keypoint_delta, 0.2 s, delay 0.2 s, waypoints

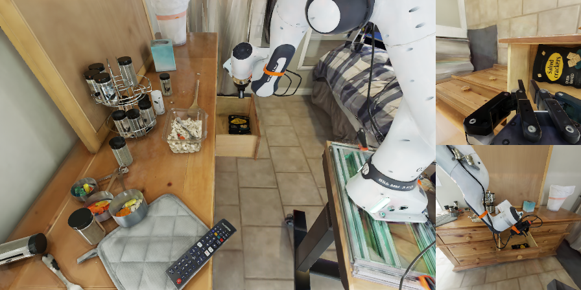R 119 551 979, 10 81 58, -2 59 -81, 16. Camera 507, 0 69 73, 100 0 0

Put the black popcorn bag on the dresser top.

R497524470511492520507532437
